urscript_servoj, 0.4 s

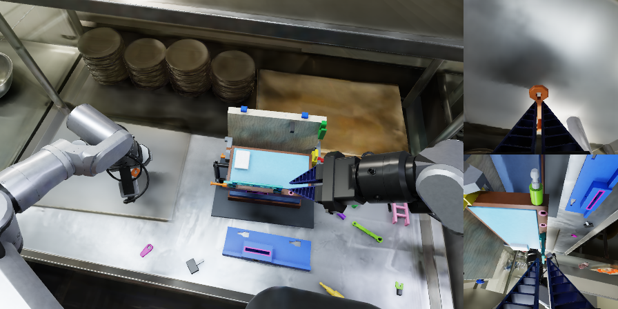R joints -68 -61 35 -101 73 -68 -138, 411 -24 216, 13 69 -72, -97 -6 -22, 13. L joints -81 80 -84 -81 -89 -61 44, 478 411 40, 19 8 -98, -38 92 0, 8. Camera 95 54 851, 50 10 -86, 19 -98 0
servoj([-1.1839, -1.0626, 0.6046, -1.7638, 1.2759, -1.1875, -2.4080]) # right
rq_move(223) # right
servoj([-1.4135, 1.4020, -1.4665, -1.4119, -1.5520, -1.0584, 0.7644]) # left
rq_move(235) # left

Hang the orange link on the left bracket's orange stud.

rq_move(225) # right
servoj([-1.4136, 1.3896, -1.4751, -1.3862, -1.5794, -0.9900, 0.6900]) # left
rq_move(255) # left
